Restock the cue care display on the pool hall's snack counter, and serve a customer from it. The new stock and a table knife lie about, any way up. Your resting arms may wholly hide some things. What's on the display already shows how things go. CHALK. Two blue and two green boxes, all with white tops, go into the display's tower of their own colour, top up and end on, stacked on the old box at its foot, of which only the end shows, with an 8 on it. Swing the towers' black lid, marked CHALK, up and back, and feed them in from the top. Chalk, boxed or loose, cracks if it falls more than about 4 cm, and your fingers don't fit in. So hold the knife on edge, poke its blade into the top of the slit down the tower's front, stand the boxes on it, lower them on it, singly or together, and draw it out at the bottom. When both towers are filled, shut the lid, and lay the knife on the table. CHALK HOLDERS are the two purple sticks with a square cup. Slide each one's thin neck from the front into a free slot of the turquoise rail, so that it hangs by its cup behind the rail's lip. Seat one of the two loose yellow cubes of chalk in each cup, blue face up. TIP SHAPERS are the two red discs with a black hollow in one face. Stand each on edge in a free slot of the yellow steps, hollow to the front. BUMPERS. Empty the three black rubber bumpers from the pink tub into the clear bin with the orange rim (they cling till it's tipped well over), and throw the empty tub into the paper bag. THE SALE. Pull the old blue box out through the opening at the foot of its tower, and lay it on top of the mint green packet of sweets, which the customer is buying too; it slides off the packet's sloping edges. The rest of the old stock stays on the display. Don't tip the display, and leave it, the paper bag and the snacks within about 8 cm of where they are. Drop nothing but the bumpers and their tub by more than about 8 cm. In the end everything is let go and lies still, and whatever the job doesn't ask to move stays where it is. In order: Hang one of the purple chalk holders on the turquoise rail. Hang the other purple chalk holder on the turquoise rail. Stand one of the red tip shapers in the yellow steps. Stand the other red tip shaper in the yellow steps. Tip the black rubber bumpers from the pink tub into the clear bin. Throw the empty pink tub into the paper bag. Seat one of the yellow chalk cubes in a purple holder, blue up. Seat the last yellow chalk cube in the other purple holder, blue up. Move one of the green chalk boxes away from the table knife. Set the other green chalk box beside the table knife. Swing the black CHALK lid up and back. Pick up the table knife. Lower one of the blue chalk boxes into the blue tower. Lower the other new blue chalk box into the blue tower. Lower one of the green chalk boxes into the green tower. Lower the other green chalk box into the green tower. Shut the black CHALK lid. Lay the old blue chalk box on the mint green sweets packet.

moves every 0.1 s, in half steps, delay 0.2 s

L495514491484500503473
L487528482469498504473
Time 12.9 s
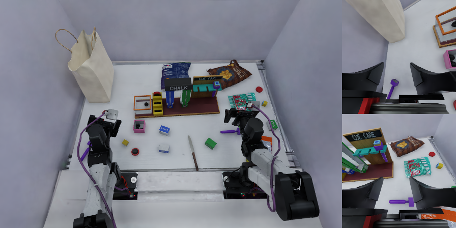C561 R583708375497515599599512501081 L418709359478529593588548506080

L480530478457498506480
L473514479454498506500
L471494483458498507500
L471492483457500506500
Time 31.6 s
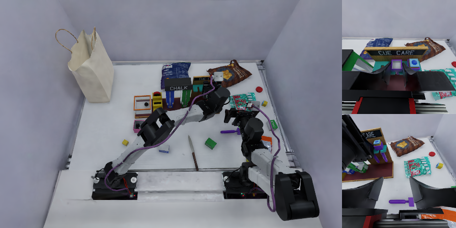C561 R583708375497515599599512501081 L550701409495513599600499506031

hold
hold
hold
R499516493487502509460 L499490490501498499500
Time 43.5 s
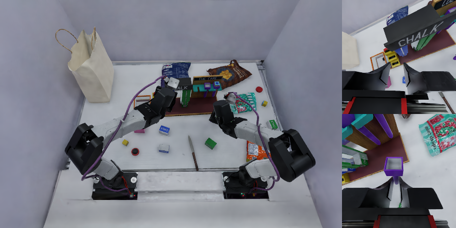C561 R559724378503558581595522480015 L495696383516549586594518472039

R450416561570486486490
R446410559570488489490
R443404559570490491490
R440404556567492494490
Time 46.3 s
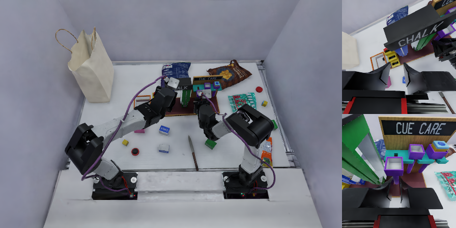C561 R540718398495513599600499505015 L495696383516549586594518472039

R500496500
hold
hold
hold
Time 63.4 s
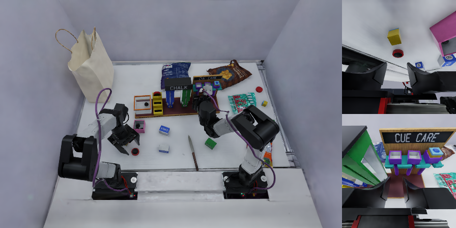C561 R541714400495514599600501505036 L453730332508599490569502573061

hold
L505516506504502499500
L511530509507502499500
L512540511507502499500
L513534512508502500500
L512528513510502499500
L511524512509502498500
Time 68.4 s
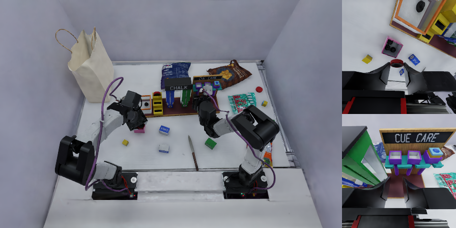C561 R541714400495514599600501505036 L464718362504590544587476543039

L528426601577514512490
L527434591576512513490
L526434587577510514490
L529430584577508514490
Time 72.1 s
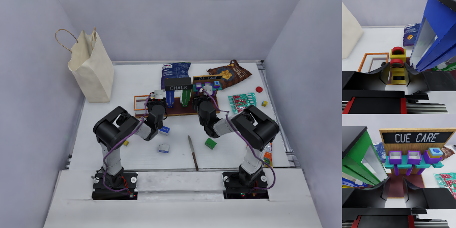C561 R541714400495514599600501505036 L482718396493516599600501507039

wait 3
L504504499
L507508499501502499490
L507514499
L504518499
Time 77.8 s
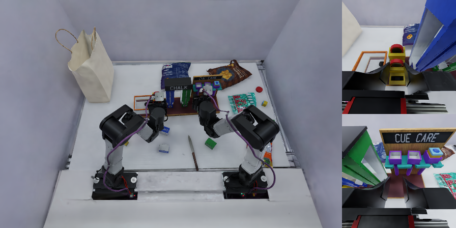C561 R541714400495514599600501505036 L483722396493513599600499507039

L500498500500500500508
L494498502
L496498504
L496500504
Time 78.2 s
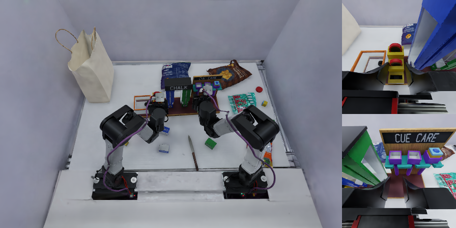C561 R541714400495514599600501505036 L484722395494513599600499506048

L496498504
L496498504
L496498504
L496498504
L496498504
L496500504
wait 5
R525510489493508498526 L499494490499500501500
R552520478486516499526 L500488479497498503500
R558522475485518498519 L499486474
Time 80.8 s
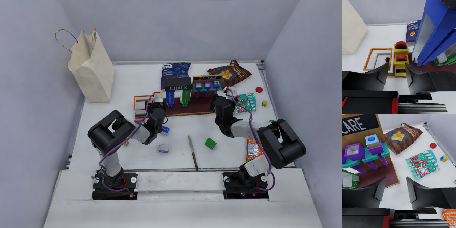C561 R573717390528535589595502469062 L480718390490519598599506509048

R580492515486536505500 L529464490512506487500
R583500512483538505500 L525468492512506487500
R573500513484532503500 L516472497511502488500
R577500523484534503500 L507482502509500489500
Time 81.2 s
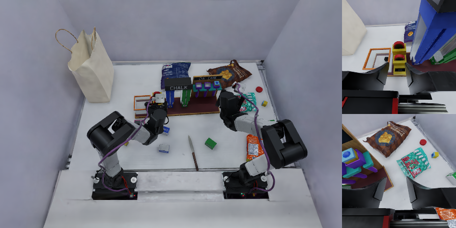C561 R584715394540541582589504454062 L483716388493517598600504507048

R575506524483534502500 L505488503506500492500
R575504530484534503500 L503494503
R582498535489536502500
R582498535489536502500 L500504500
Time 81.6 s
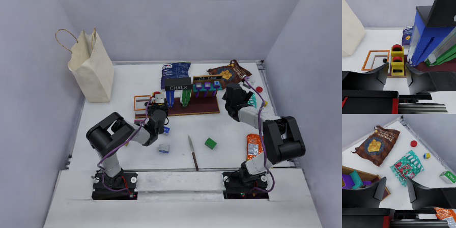C561 R595713399551545574581506441062 L484713388493513599600499507048

R580498536489536502500 L500506500
R586506536487536503500 L500506500
R590514532486536502500 L500506500
R585522526486532502500 L500506500
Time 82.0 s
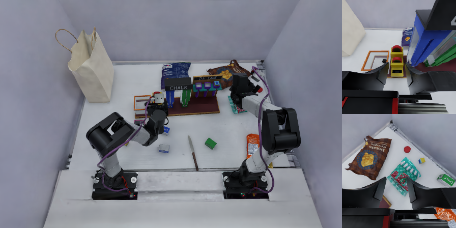C561 R605711407559548565571508430062 L484713388493513599600498507048

R585530526483530502500 L500506500
R582532529483530502500 L500506500
R578528530486528502500 L500506500
R579532532487526501500 L500506500
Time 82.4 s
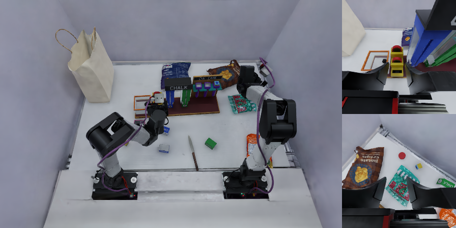C561 R617713414566552555560508421062 L484713388493513599600498507048

R579536529487524501500 L501506499
R571534528489522499500 L501506499
R566536527489520499500 L501506499
R557536522489518499500 L500506500
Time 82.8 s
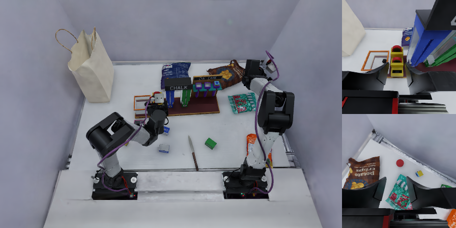C561 R626716421569554548553507415062 L484713388493513599600498507048

R550534520490516498500 L500504500
R539528511490512498500 L500504500
R530534497489510499500
R522534491489508499500
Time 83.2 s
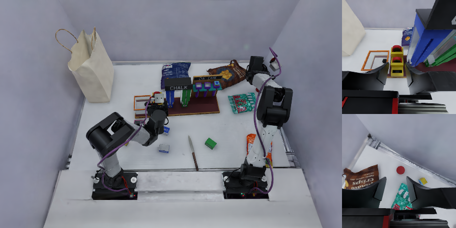C561 R634721427571556543547507412062 L484713388493513599600499507048

R519534491489506499500
R516534491487506501500
R515532492490504501500
R516528494490504501500
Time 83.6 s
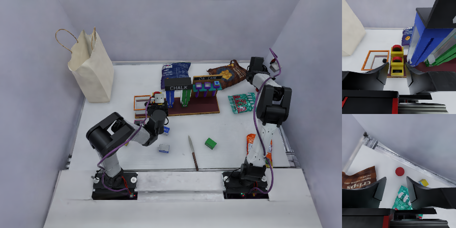C561 R635724427571557541546505412062 L484713388493513599600499507048

R513530494490504501500
R513532494490504501500
R512528495491502502500
R510520494491502502500
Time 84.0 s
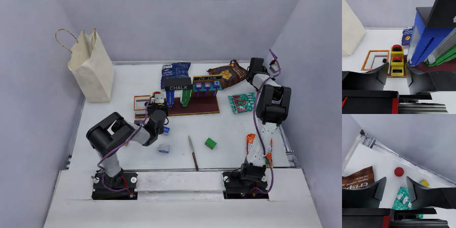C561 R636726427571558540546504411062 L484713388493513599600499507048

R510512494493502501500
R510510494494504500500
R509512495493504498500
R509510495493504498500
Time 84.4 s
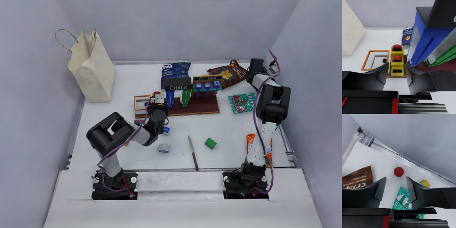C561 R636728427570559539546504411062 L484713388493513599600499507048

R510510494494504500500
R508508491494504500500
R508506491
R504500496
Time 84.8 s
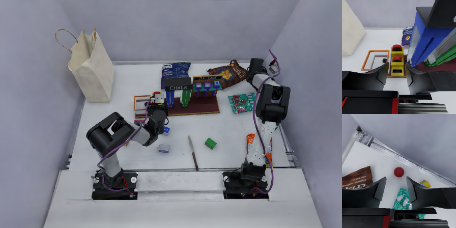C561 R637729427570560538546502411062 L484713388493513599600499507048

hold
hold
hold
hold
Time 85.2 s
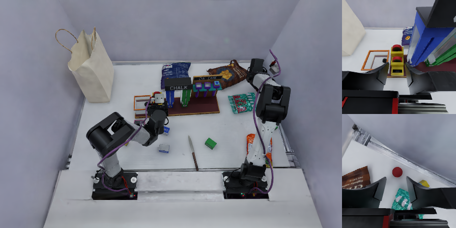C561 R637730426571561537545501411062 L484713388493513599600499507048

hold
hold
hold
R504514507
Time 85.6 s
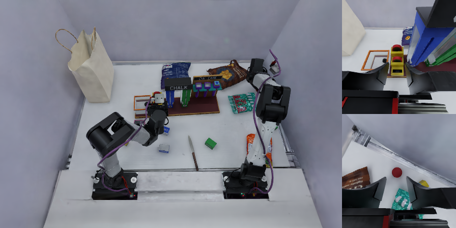C561 R637730426571560536544501410062 L484713388493513599600499507048

R509526510501498499500
R512534513
R516532512
R516524512
R516514512
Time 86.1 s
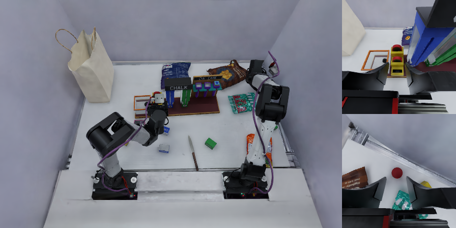C561 R638734427571561535544500410062 L484713388493513599600499507048

R512510513
R509510513
R508512512
R509514510
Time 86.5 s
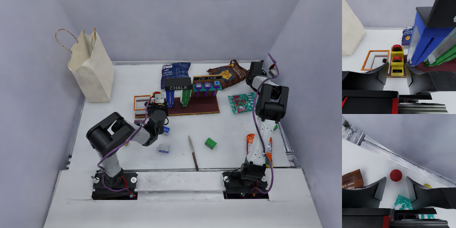C561 R640737427572560535543500410062 L484713388493513599600499507048

R508510509
R505504509
R504502507
R501500507
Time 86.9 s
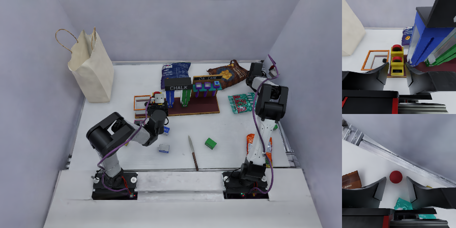C561 R641739428572560535543501410062 L484713388493513599600499507048

R501500507
R500502506
R500502506
R498504504
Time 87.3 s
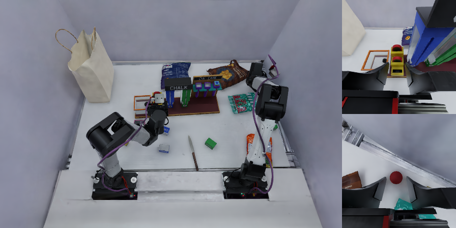C561 R641738428572559536544501410062 L484713388493513599600499507048

R497506500
R496506498
R496508496
R498508494
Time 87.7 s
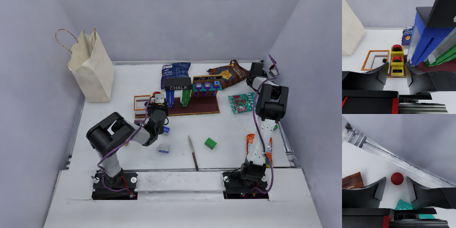C561 R641738429572559537545502411062 L484713388493513599600499507048

R498508494
R499506496
R500502497
hold
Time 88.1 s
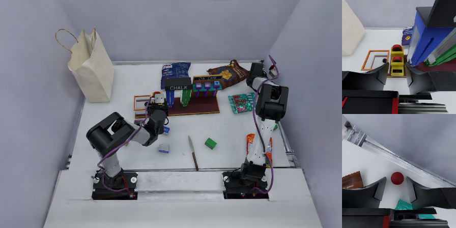C561 R641738429571559537545502411062 L484713388493513599600499507048

hold
R500502497497502500464
R500502497497502500464
R500502497497502500474
R500502497497502500488
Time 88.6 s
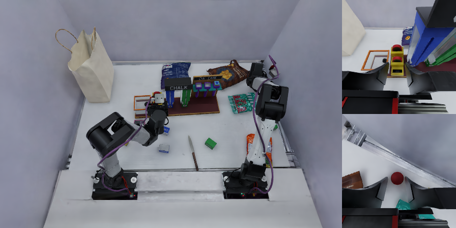C561 R641739429571559537545502411040 L484713388493513599600499507048

R500500497497502500488
R500500497497502500488
R494476502500498503490 L521490487500510497532
R490452506501494504490 L540480473499520493532
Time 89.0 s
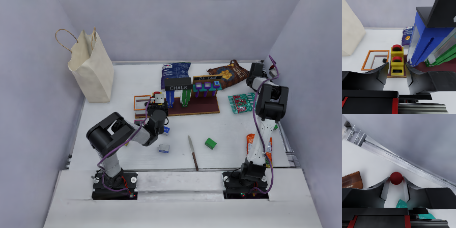C561 R641739429571559537545502411040 L484713388493513599600499507048

R467424500501484510490 L562462450501532489523
R446398497502476517490 L576442429504540483500
R426388483502468523490 L570436422504540480500
R418382477503466524490 L558450421501538483500
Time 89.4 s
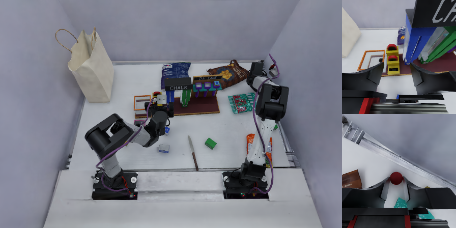C561 R639738427568564536547499412040 L492708384505512599600495495080

R418400474502466523490 L544470432498532489500
R407426470497464524490 L541476432496532490500
R396446470491462526490 L540476427496532490500
R397458468491462526490 L537476430496532490500
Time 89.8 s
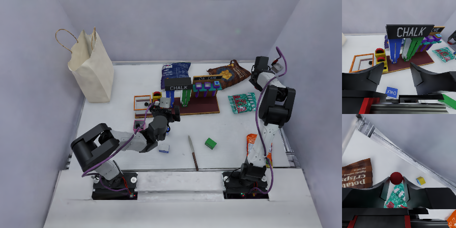C561 R632724423556571543557504418040 L501699374523507597597487478080

R386436465494458529490 L540464422498536486500
R376414460498456531490 L545460415499540484500
R375402459501456531490 L544462420499538484500
R376404460505456530490 L539466433499534487500
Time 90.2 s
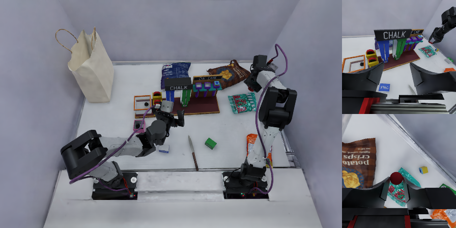C561 R619722418539581543568506427040 L508690364539503592591480463080

R385416461504460529490 L533476449499528490500
R392430460503462530490 L527486473498520494500
R392436457500462530490 L526488490498514494500
R393434458503462530490 L522488504498510494500
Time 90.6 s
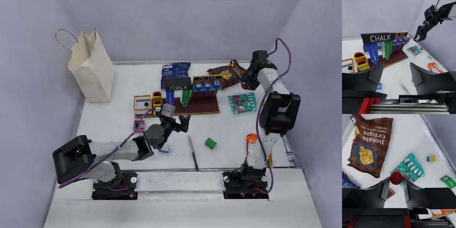C561 R605712413521585548577516438040 L513685357551499586583475450080

R392426457505462530490 L519486507499506496500
R391418458507462532490 L514492504497506497500
R395418460508464530490 L505496503
R395420457508462533490 L503496503
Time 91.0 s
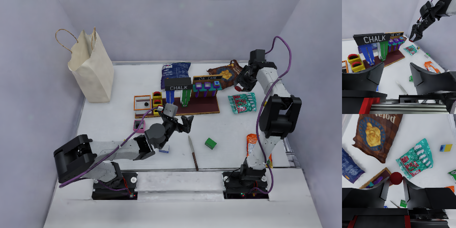C561 R593707407504589546582523447040 L516684357554498584581474447080

R393420458509462535490 L500496503
R400418460511464533490 L500494503
R399416459512464535490 L500494503
R396414456512462538490 L501494501
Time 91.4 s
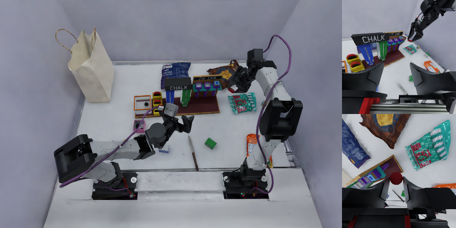C561 R581703401486590542584533456040 L517684357555499584581474447080

R403418460512466535490 L500494500
R401420455512464538490 L500496500
R398420452512464540490 L499496499
R408424456512466538490 L497496500
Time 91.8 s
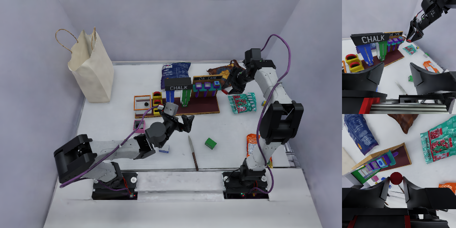C561 R572699396472588539583543464040 L517684357555499583580473447080

R404426449510464542490
R401430443507462544490
R414438448508466539490
R410440441506464543490
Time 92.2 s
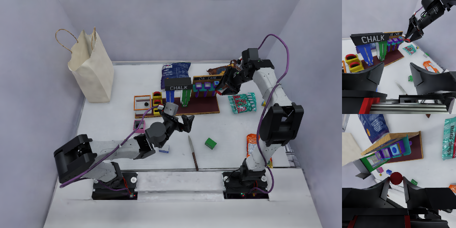C561 R560693391453582533579556474040 L517684357555499583580473447080

R406442434505462544490
R421450442505468539490
R414450437505464541490
R412450434506462546490
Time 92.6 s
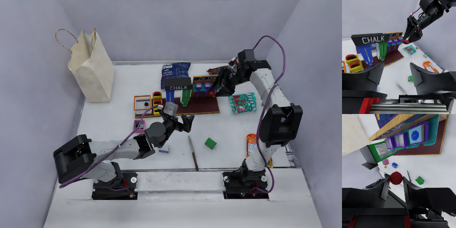C561 R550690386438575525572566481040 L517683357555499583580472447080

R402452429504456550490
R402452432506456548490
R418452447509462543490
R432462456508468539490
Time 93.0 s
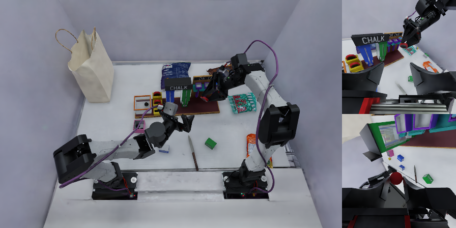C561 R539689378425565512564576487040 L517683357555499583580472447080

R441472464506472534490
R445480466505474530490
R448482469505474527490
R458484473504478523490
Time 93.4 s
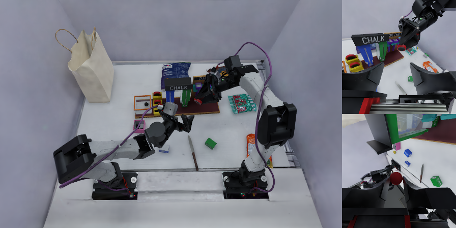C561 R532687374418558504557582493040 L517683357555499583580472447080

R463486477503480521490
R467486478503482521490
R466486477503482521490
R464486478504482520490
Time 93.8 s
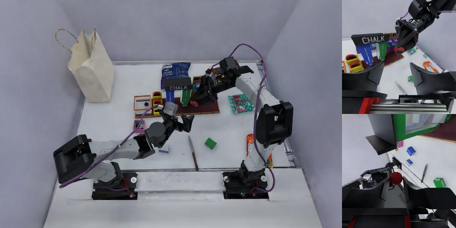C561 R529688372417555499555583495040 L517683357555499583580472447080

R463486477504482520490
R470484478504484520490
R476482482503486519490
R480482483505488517490
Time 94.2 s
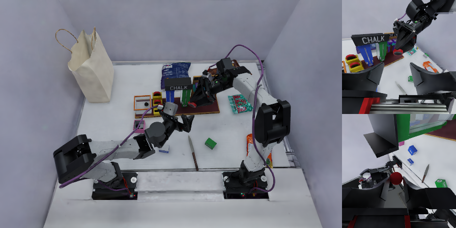C561 R526689371416554496554584496040 L517683357555499583580472447080

R481482485505490517490
R483482483505490517490
R483482483505490517490
R484480485503490516490
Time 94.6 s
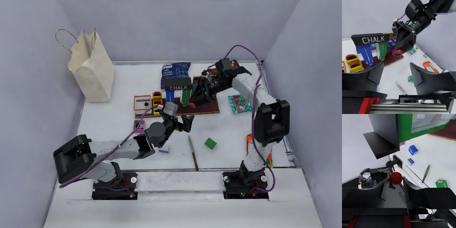C561 R526689371415553495553585497040 L517683357555499583580472447080

R488480489505492512490
R493482493505496509490
R499488496504498504490
R501490499
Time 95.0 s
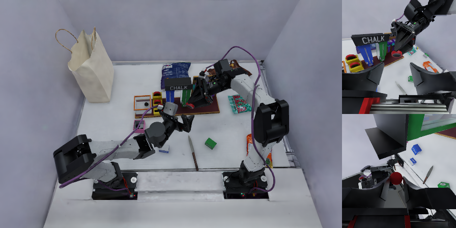C561 R523688369412548492548588499040 L517683357555499583580472447080

R503492497
R501492499
R501494499
R501494499
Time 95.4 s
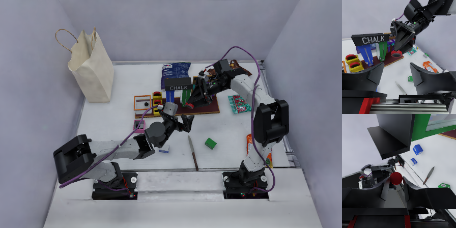C561 R523687369412547492547588500040 L517683357555499583580472447080

R501496499
hold
hold
hold
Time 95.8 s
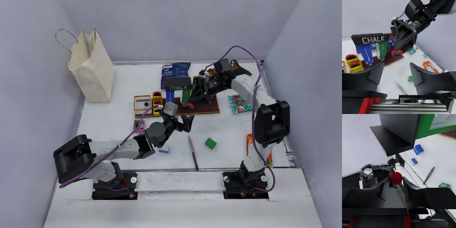C561 R523686369412546493546589501040 L517683357555499583580472447080

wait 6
L512502513503498500500
L520502525
L522500528504498499500
L525490531
L530470527506502492500
L531462526508502491500
